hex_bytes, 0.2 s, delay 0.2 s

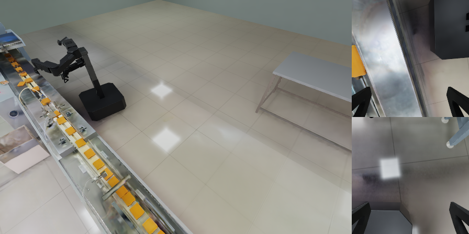R -1719 1495 2196, -47 84 -27, -63 -11 77, 99. L -1592 1108 1791, -11 98 18, 86 0 52, 93. Base. Camera 1303, 0 72 69, 100 0 0

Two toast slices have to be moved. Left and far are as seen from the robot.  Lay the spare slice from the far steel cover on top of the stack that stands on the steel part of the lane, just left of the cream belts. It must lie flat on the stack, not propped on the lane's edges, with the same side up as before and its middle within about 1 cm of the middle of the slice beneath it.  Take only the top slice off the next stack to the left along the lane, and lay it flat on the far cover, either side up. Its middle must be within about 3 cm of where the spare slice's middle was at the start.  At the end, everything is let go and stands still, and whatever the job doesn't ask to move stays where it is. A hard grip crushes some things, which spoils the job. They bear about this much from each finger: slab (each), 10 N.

80080080080080080002E80080080080080080013887C7EA7E8
